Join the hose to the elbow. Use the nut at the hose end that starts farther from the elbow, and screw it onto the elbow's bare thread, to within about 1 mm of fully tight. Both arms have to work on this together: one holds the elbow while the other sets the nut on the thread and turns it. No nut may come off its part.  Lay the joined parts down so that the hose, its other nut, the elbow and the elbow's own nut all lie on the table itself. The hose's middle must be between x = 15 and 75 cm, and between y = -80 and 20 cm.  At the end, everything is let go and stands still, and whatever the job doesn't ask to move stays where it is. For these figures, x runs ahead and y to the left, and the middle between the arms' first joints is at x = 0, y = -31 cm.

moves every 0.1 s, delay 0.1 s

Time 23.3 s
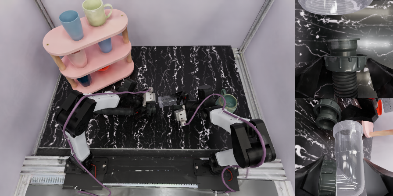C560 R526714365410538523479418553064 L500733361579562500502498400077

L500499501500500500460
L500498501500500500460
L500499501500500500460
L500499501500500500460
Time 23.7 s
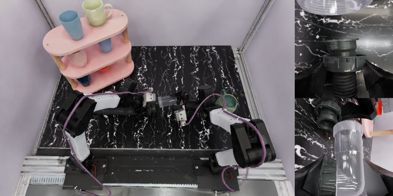C560 R526714365410538523479418553064 L500733361579562501502499400064

hold
hold
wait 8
L501496501499499497490
L501493501498498495490
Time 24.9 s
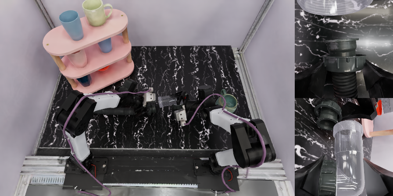C560 R526714365410538523479418553064 L500733361578562501502499400064

L502486500495496490490
L504478498492496484490
L507472498485496481490
L508467496480497480490
L513465494473501483490
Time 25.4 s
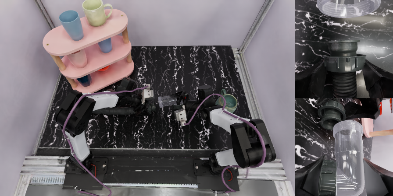C560 R526714365410538523479418553064 L500730362583555500507490401064

L517465495468504486490
L519468495464506488490
L515475489459507491490
L509481482458508494490
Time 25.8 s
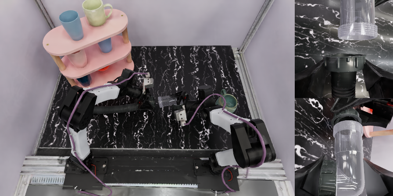C560 R526714365410538523479418553064 L506721366590543488503468405064

L506481482459508495490
L503482482466507495490
L501483482472505496490
L498486483480503496490
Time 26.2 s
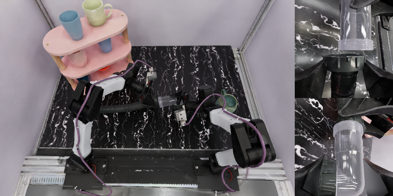C560 R526714365410538523479418553064 L509718365589534471498439421064

L498488486486502496490
L498489490490502496490
L498490492492502496490
L498491493493502497490
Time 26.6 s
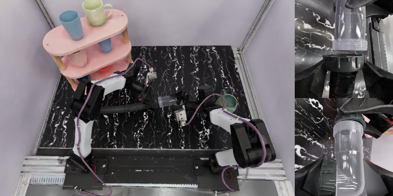C560 R526714365410538523479418553064 L509717363589532468497434425064

L499492494494502496490
L499493495495501497490
L499495497497501497490
L499497498
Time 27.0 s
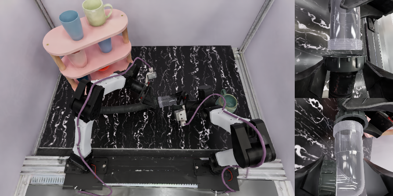C560 R526714365410538523479418553064 L509715362589529466495431428064

hold
hold
hold
hold
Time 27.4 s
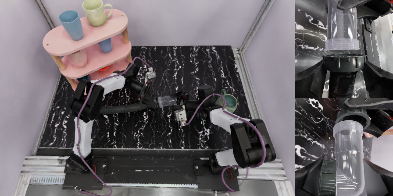C560 R526714365410538523479418553064 L509714362590527465493430429064

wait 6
L501502499
L502503499
L503505498
L505507497
L506508497
L505507498
L505505499
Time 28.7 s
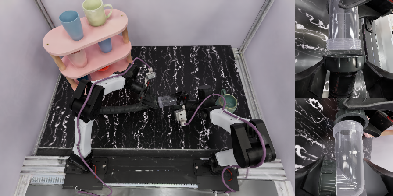C560 R526714365410538523479418553064 L509715362590527466494429429064

L504505498
L504505498
L504505497
L504505497
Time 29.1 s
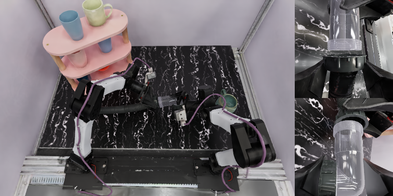C560 R526714365410538523479418553064 L509715362590526466494430429064

L503504498
L502503499
L501503501
L500503501
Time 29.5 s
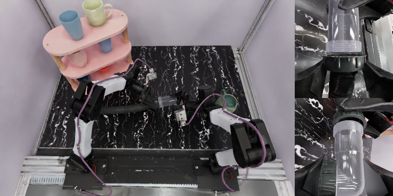C560 R526714365410538523479418553064 L510716361590526465493430429064

L500503501
L500502501
hold
hold
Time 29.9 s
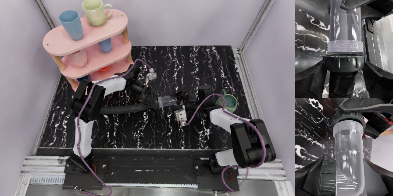C560 R526714365410538523479418553064 L510716362590527466494430429064

hold
hold
hold
L500499499500500500506
L501499499
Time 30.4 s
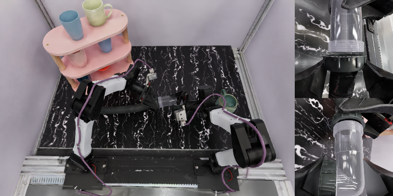C560 R526714365410538523479418553064 L510717362590527466494430429064

L502499499
L504499498
L506498499
L508497500
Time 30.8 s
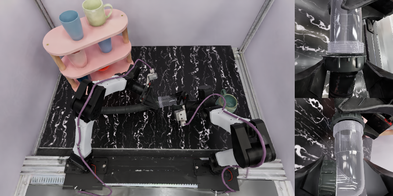C560 R526714365410538523479418553064 L511717361590528466494430429064

L509496501
L509496502
L509497503
R498500499 L510496503
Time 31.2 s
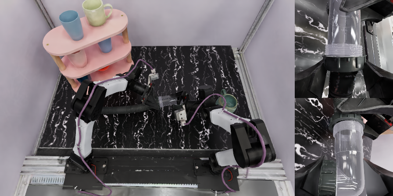C560 R527714366411538524479418553064 L512716361590528466495429430064

R497500499 L509497502
R497499499 L508497501
R498499499 L507497501
L507497501
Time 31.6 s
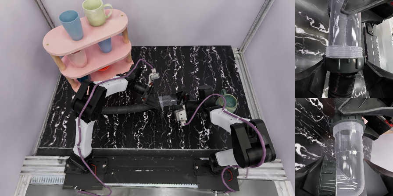C560 R527714366411538524479418553064 L513716362590528466496429430064

L507497500
L506497500
L505497500
R499498500 L505497500
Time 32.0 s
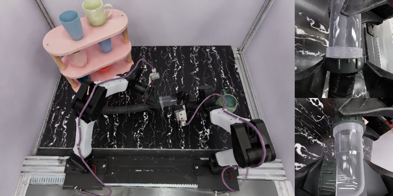C560 R527715366411539524479418553064 L513716362590528467496429430064

R498498500 L505497500
R498498500 L504497500
R498498500 L503497500
R497498500 L502498501
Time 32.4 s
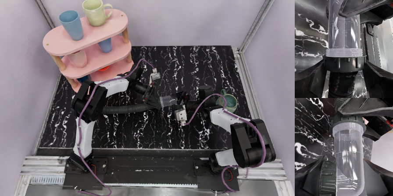C560 R527715366411539524479418553064 L514716361590528466495429429064

R497498499 L501498501
R497498499 L501498501
R497498499 L501498501
R497498499 L501498501
R497498499 L501498501
R497498499 L501498501
R497498499 L501498501
R497498499 L501498501
R497498499 L501498501
R497497499496500500490 L501498502506499500500
R497497498492501499490 L501499502512498501500
R497497498486502498490 L501500503519497502500
R497496497481502498490 L500499503525496503500
R496493497478503498490 L497497504531494503500
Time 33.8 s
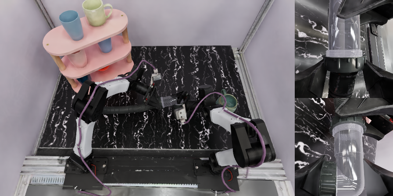C560 R528716366412542523479423560064 L515717362590531469497434425064

R496492497476504498490 L495497506534493504500
R497494496472505497490 L495498506537493504500
R498495496470506496490 L496500507538493505500
R499496496468506496490 L496500508540493505500
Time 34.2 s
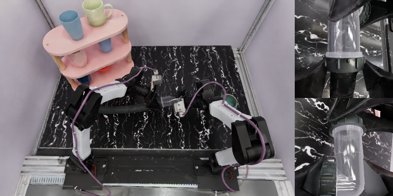C560 R527715365414549515480441578064 L515717362589544487505463407064

R499495495467507495490 L496499507542493505500
R499494494467507495490 L496498508543493505500
R499493494467507495490 L496496508543493505500
R500492494468507495490 L496495508542493505500
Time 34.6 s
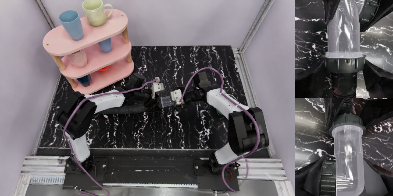C560 R527715365417556505482465592064 L515719363586550508512496401064

R499491494468507496490 L495494508541493505500
R499491493469506496490 L495492508540494504500
R500490493469506496490 L495491507539495504500
R500490493471506497490 L495490507537496504500
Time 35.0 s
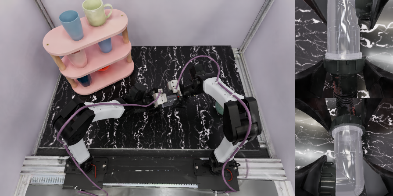C560 R527715365420559493486492599064 L515720365582548532519531407064

R500491491472507497490 L495488505535497504500
R501491489473507497490 L495487504532499504500
R503492490474508497490 L496485504531499504506
R504493491478508498490 L498486503524501502500
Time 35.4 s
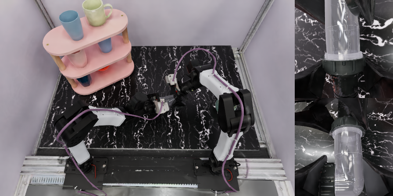C560 R525713365422560483487511599064 L514720366577541549522555420066

R504495489483507499490 L499487502517503502500
R504495489487506499490 L499489502511503500500
R504495491488505499490 L499488502509503499500
R504495491489505499490 L499488502509503499500
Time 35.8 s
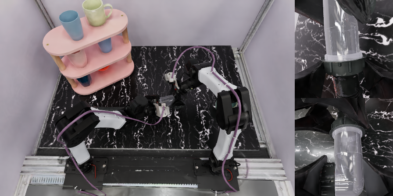C560 R525713364422559482489516598064 L514720366576539552520562424066

R504495492490504500490 L499489502508503499500
R503496492492503500490 L498490502508502499500
R503498493494502500490 L498491502506502498500
R502499493495501500490 L497493502504501499500
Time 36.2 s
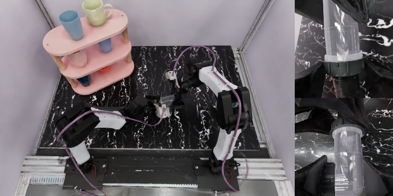C560 R526712364421558481493523597064 L514719366578536552518566427065

R501501495 L497494503
R501501496 L496495503
R501502497 L496496504
R501502497 L496496504
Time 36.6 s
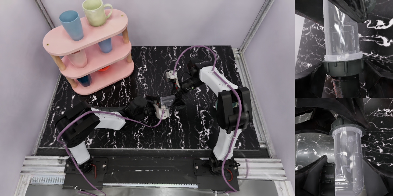C560 R526711363420557480494525597064 L515718365579535551517567427065

R501502498 L496496504
R501502498 L497497503
R501502498 L498497502
R501503499 L498497503
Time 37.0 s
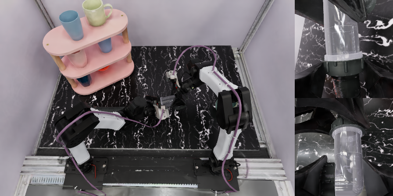C560 R526711363420557480494525597064 L515718365579535551517567427065

R501503499 L499498503
R501503499 L499498503
R502503499 L499498503
R502503499 L499498503
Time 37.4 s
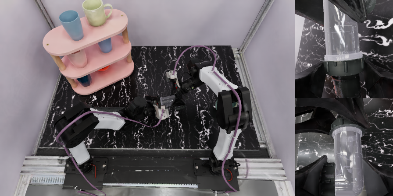C560 R526711363420556480493525597064 L514718365579535551516567427065

R502503499 L499498503
R502502499 L499498502
R502502499 L500498502
R502503499 L500498502
R502502499 L500498502
R502502499 L500498502
R502502499 L500498502
R502502499 L500498502
R502502499 L500498502
R501502499 L500498502
R501502499 L500498502
R501502499 L500498502500499499522
R502502500 L500499502500499499522
R502502500 L500499501500499499517
R500501503 L500504499
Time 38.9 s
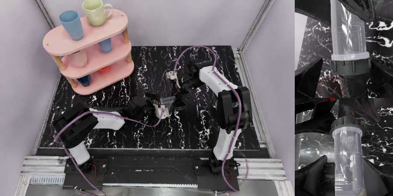C560 R526711362421557479494527596064 L515716366579534551518567428086

R499501503 L500505499
R499501503 L500505499
R500501503 L500504499
R500501503 L499502496
R500501503 L498499493
R499502503 L494492485
R500503502501500501490 L491485476
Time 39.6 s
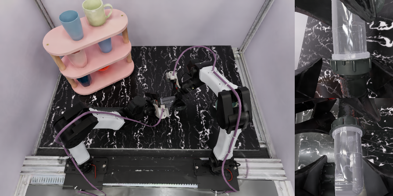C560 R526712362421557479494527596064 L514716366578534552518568429086

R501508502499500504490 L485475471
R501513503497500507490 L484469468
R501521504495501512490 L481465475
R502525505494501516490 L478462481497500502500
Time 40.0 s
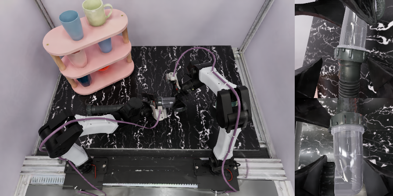C560 R527716361420555477493531595064 L510703360579530553521569431086

R499524505494501520490 L477470485496501504500
R494513510496502525490 L479486485492502509500
R491504510498503525490 L483507488490502512500
R490499509498503523490 L487520488489503513500
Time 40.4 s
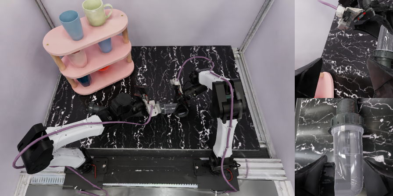C560 R530729360417547471491540591064 L506684359580520557528571436086

R490493509500504519490 L492530488489504513500
R490491509502503516490 L495533488489504512500
R490491509503503512490 L498530489491504510500
R491492510503502510490 L499526489492505508500
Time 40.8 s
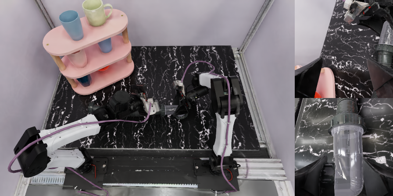C560 R530731360412537471488542590063 L503684358578525557526570434086

R492492510503502509490 L500524489493505508500
R492492509503502508490 L500523489493505507500
R493492510504502507490 L500522490493504507500
R493492510504502506490 L500518492495503505500
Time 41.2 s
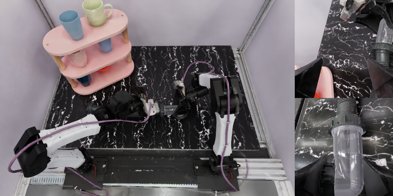C560 R529731359411534471487542590063 L503686357578529555523569432086

R494492510504502506490 L500514494496502504500
R494492510503502506490 L501509496498502502500
R494492510503502506490 L501506498
R495493508503502505490 L500504500
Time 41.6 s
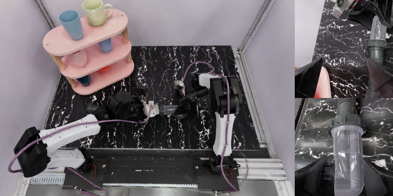C560 R529731360410533472487542590063 L502689356578533552519567429086

R496493506503501503490 L500504500
R498494504502501502490 L500504500
R499495502 L500503500
R500495501 L500503501
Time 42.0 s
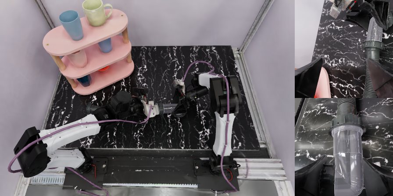C560 R528731362409531473487539591063 L503689355579533552519567428086

R499495500 L499503501
R499496500 L500503501
R500496500 L500502501
R500496500
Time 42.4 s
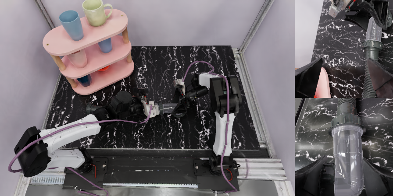C560 R527731362408530474487539591063 L503689355579534552518567428086

R500496500
R500496500
R500497500 L500498500
R500498500 L500498500
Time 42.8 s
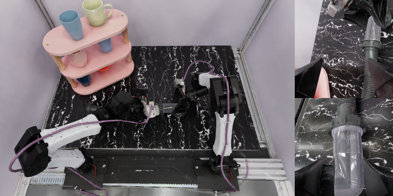C560 R527730362408530474487538591063 L503690356578534552518567428086

hold
hold
hold
hold
R500500499499500500525
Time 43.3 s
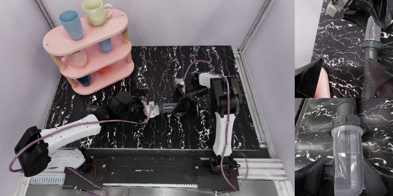C560 R527730362408530474487538591063 L503690356579534552518567428086

R501500499499500500525
R501500499500500500524
R502503498
R502504497
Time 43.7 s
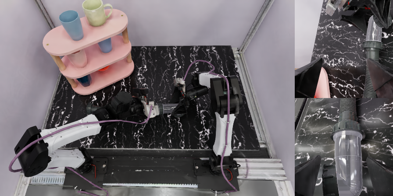C560 R527729363407528475487538592087 L503690356579534552518567428086

R502505497
R502505497
R503502498
R503499498
R503490498
R503481498
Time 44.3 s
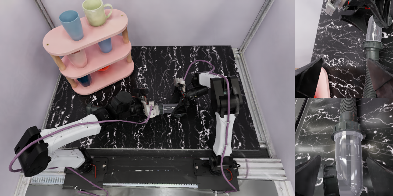C560 R527728362407528475487538591087 L503690356579534552518567428086

R504467500
R506457500
R508453499
R511454497
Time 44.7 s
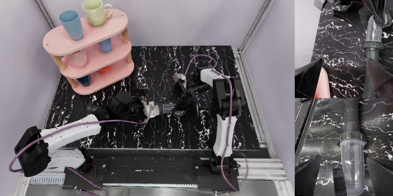C560 R527718363407528475486537592087 L503690356579534552518567428086

R511466496497499497500
R511476496497499497500
R508490495497499497500
R507498495498499497500
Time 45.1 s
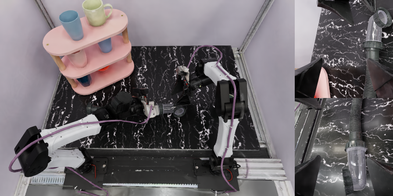C560 R528706364407528475487537592087 L503690356579534552518567428086

R506501497
R506502499
R506503499
R506503500
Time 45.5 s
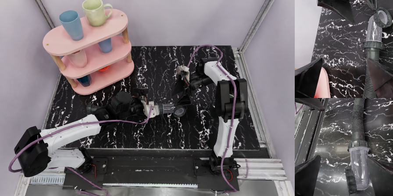C560 R528705363408528474487539591087 L503690356579534552518567428086

R505503500
R503502500
hold
hold
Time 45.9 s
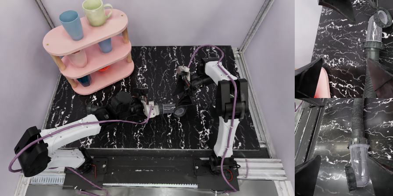C560 R530706363408530474487539591087 L503690356579534552518567428086

hold
hold
hold
hold
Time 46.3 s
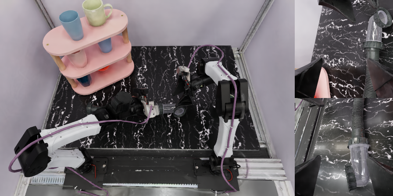C560 R530706363408530474487539591087 L503690356579534552518567428086

hold
hold
hold
hold
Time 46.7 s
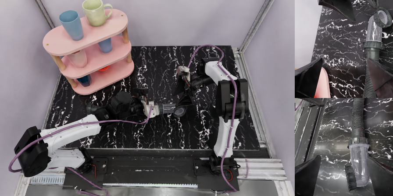C560 R530706363408530474487539591087 L503690356579534552518567428086

hold
hold
hold
hold
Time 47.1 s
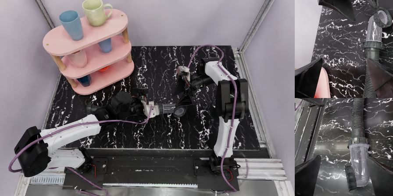C560 R530706363408530474487539591087 L503690356579534552518567428086

done
